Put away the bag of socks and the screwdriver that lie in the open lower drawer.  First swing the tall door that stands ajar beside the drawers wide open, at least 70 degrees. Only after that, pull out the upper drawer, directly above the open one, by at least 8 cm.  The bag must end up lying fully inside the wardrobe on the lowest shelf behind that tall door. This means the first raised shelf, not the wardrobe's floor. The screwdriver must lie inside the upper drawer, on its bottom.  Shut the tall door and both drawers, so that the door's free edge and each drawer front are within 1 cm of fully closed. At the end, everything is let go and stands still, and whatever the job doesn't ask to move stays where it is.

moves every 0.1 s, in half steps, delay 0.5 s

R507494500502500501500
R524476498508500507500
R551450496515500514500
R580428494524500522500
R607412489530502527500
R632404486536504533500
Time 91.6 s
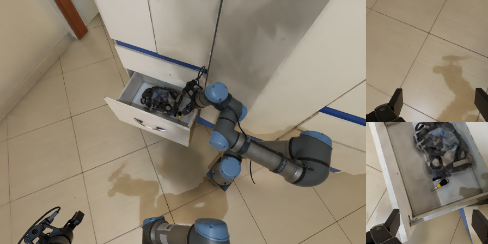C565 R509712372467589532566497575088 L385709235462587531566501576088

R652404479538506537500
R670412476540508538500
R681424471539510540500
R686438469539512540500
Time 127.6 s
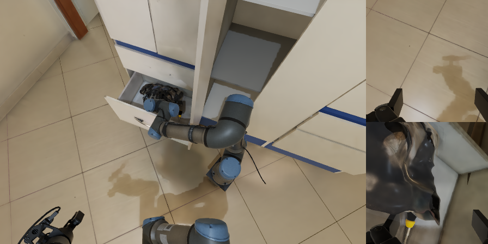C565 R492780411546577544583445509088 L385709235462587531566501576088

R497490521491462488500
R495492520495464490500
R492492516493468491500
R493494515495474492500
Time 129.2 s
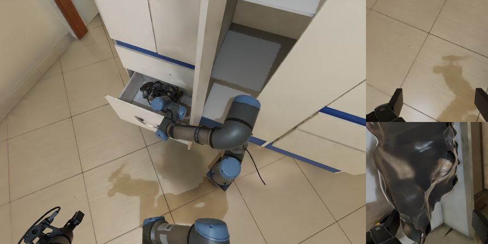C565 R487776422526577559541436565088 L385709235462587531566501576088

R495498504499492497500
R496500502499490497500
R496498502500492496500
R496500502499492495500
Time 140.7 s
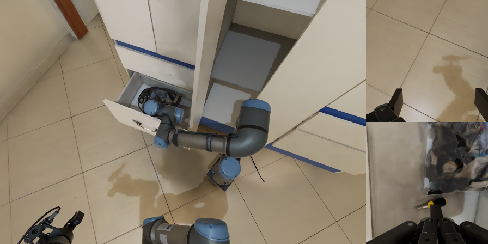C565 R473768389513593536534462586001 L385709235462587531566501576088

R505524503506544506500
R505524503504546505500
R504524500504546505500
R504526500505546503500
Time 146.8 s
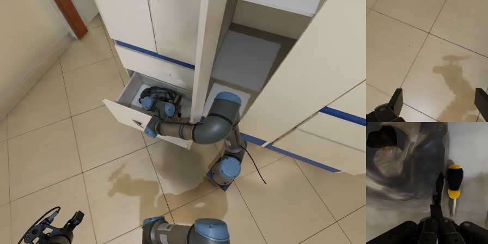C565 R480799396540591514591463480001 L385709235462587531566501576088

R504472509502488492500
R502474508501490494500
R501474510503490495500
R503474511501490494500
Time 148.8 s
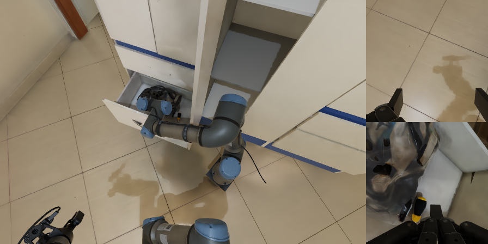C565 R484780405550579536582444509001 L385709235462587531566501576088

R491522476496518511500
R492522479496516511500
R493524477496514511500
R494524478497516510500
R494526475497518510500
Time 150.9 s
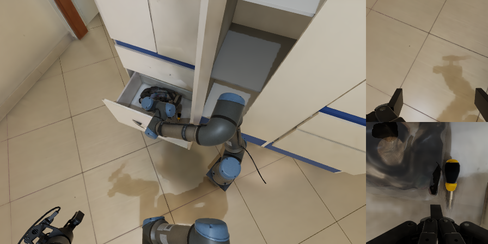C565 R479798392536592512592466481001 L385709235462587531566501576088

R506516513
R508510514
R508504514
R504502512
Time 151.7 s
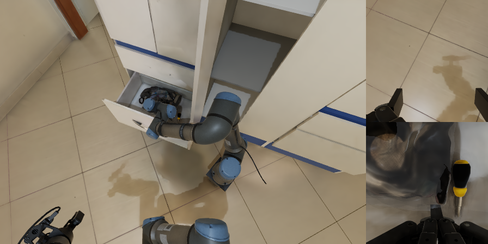C565 R481804395536592512592466481001 L385709235462587531566501576088

R505480510502500497500
R504474509503498495500
R503472511504498493500
R504474509503498495500
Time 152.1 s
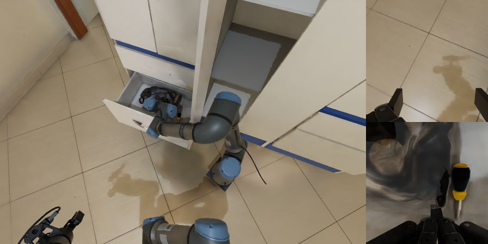C565 R481804396536592512592466481001 L385709235462587531566501576088

R504474509503498495500
R504474509503498495500
R503472511504494493500
R504470512504490493500
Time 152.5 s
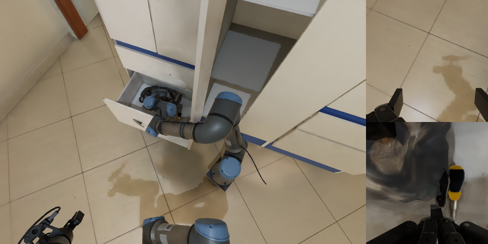C565 R482801397539591513591464481001 L385709235462587531566501576088

R502476508503492495500
R504474509503492495500
R503472511504492493500
R504476509504492493500
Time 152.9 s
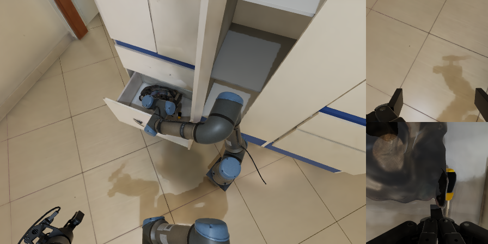C565 R483796399542590515590461482001 L385709235462587531566501576088

R503476511504492493500
R504474512503490495500
R503474511503492495500
R505478510503490495500
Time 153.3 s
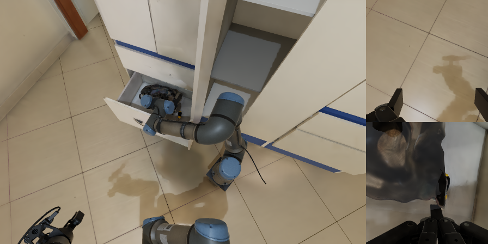C565 R483792400544588520590458486001 L385709235462587531566501576088

R505482510502490492500
R506478513502484492500
R506480513502486492500
R505478515504484493500
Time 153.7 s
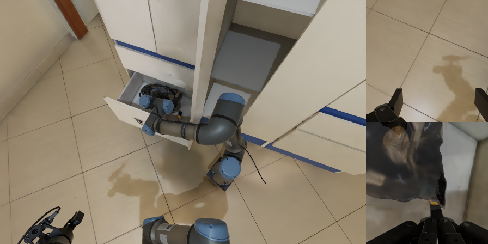C565 R484787402546586524589455490001 L385709235462587531566501576088

R510480515503486490500
R509480517503486490500
R509482517503486490500
R504486512503490495500
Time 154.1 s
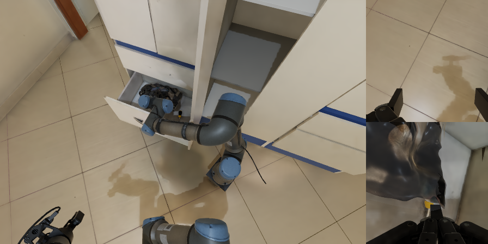C565 R485784404548583528587451496001 L385709235462587531566501576088

R504492505
R502500501
hold
hold
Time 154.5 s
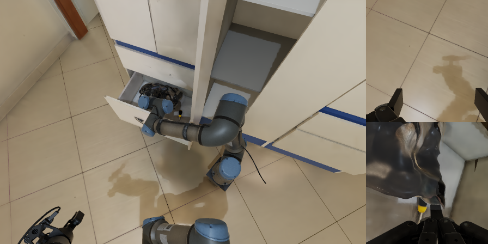C565 R486781406550580534584446503001 L385709235462587531566501576088

R502492504492490493500
R507484509488478486500
R509478512482470480500
R510480515483468478500
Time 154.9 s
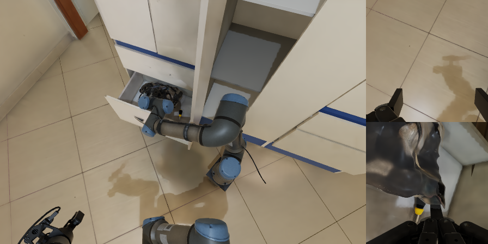C565 R487780407550579536584446504001 L385709235462587531566501576088

R502484513490480485514
R498494511496492491509
R493498508502502497517
R493498508502502497506
R495498509503500495519
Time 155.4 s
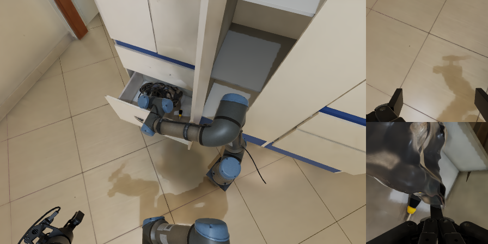C565 R488777409552577536576439522001 L385709235462587531566501576088

R495500509503500495511
R495500509503500495518
R495500509502502497510
R496500511502502497519
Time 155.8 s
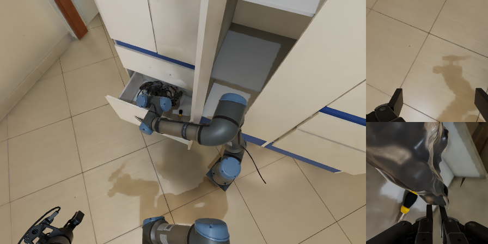C565 R487776410554575537572436525019 L385709235462587531566501576088

R496502511502502497509
R497502512503500495518
R498502511503500495510
R498502511502500497518
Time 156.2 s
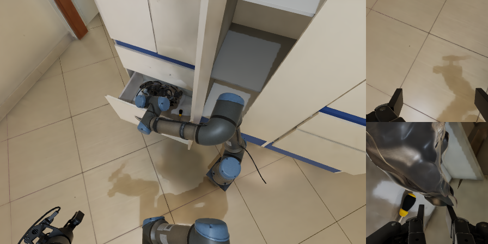C565 R487775412557573539570433524039 L385709235462587531566501576088

R498504511502502497510
R499502513507508500508
R499500513512514500500
R497498512514518504500
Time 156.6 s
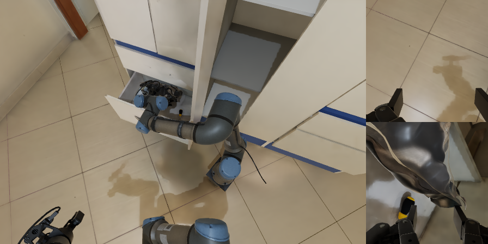C565 R486776414559571539568431523057 L385709235462587531566501576088

R498500508510514503500
R499500509510512503500
R500500507508510502500
R499498509509512501500
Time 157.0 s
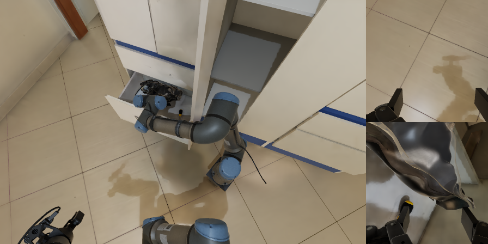C565 R486776416561569540569429517067 L385709235462587531566501576088

R499498506508510502500
R499500506508510502500
R499500506508508502500
R499500506508510502500
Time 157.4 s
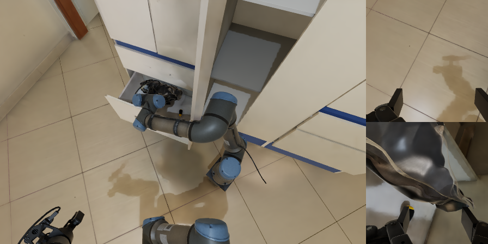C565 R486775417563567539571430507067 L385709235462587531566501576088

R499500506509510505500
R499500506509510505500
R499500506510510506500
R498500503507508504500
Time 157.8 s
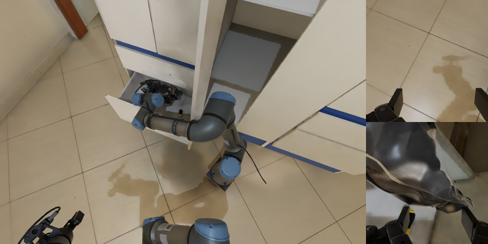C565 R485775418564566539572431499067 L385709235462587531566501576088

R498500503509508505500
R497500505507508504500
R499500506510510506500
R499500506509510505500
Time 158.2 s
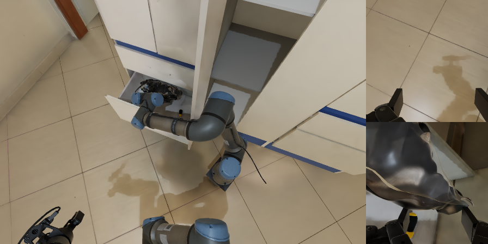C565 R485775419564566538574433491067 L385709235462587531566501576088

R500500504509510505500
R499500502503506502500
hold
hold
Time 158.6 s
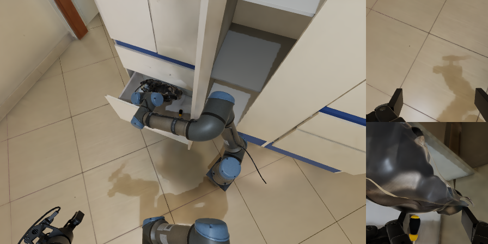C565 R485775420564566538575436484067 L385709235462587531566501576088

hold
hold
R501504498506504506500
R502506497513510510500
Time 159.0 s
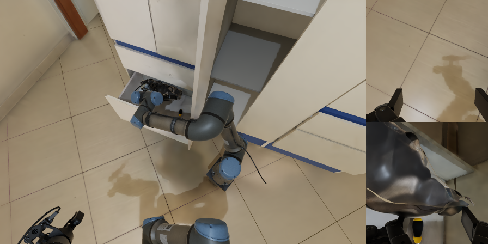C565 R485775421565566538576438479067 L385709235462587531566501576088

R503508495517514515506
R503506495517514515506
R508506495512504514510
R509506496510496515505
R510506499508488514509
R507506500508488514506
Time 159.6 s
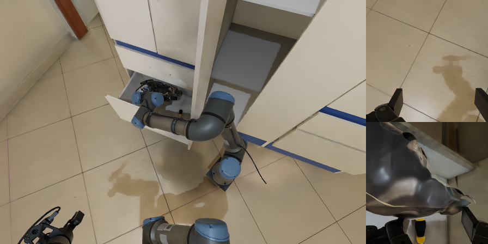C565 R485776420563567539577443471067 L385709235462587531566501576088

R509508501506488513510
R509508501505490515505
R507504504500482504505
R505500508493474496500
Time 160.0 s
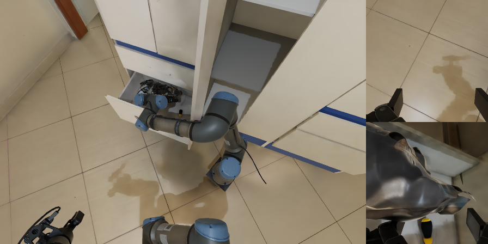C565 R486777420557570543582453468078 L385709235462587531566501576088

R504496509489466487500
R502496508487466487500
R501496510488466486500
R498498511489466487500
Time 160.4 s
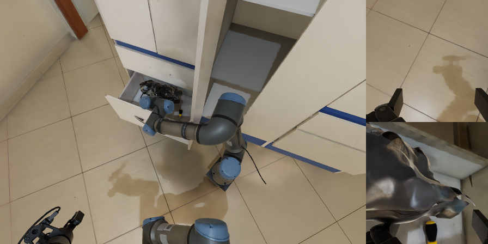C565 R488779420548573549588460473088 L385709235462587531566501576088

R500498512490466485500
R498496511490466485500
R497496512490468482500
R496496511490468482500
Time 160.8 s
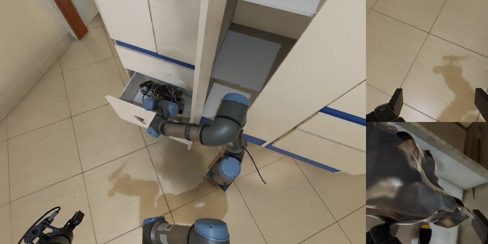C565 R488779421543573553587452495088 L385709235462587531566501576088

R495496513491470480500
R493498512489470479500
R493500512490470478500
R490498513490470478500
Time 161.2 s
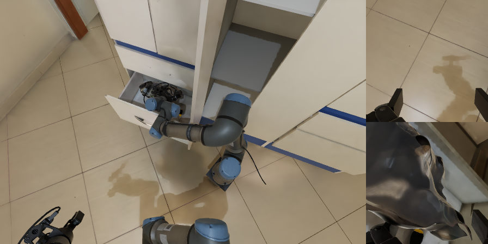C565 R487779423538572557581444517088 L385709235462587531566501576088

R488500512492470479500
R489500510492470479500
R491500507494480487500
R494500506494484487500
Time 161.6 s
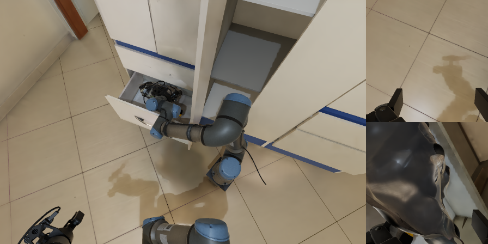C565 R486778426536572559568436535088 L385709235462587531566501576088

R491500507495486490500
R490500508494482487500
R493500508496486491500
R494500506496488491500
